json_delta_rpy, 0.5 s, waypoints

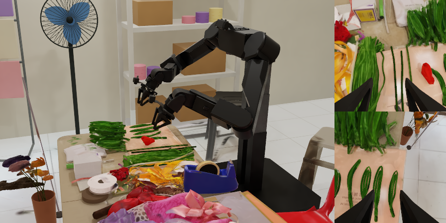R 445 -214 150, 57 4 -82, 7 -100 0, 39. L 480 134 160, 62 -14 -77, -19 -98 2, 51. Camera 985 1688 821, -32 -88 -34, -94 34 0

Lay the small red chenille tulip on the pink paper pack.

{"right": {"position": {"x": 0.0, "y": 0.1, "z": 0.0}, "rotation": {"roll": -0.1, "pitch": 0.1, "yaw": 0.0}}, "left": {"position": {"x": -4.0, "y": 17.3, "z": 4.0}, "rotation": {"roll": 0.7, "pitch": -2.5, "yaw": 2.1}, "grip": 0.52}}
